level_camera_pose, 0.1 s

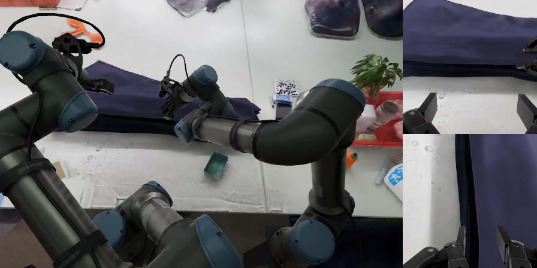R -154 857 615, -60 80 8, 12 -1 99, 38. L -313 577 490, 1 88 47, 100 2 -6, 88. Camera 1009, 1 86 51, 100 -1 0
R462714404440580508512499599038 L422644372501588547600502494088

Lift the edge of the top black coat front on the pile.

R461715404440580507512500599038
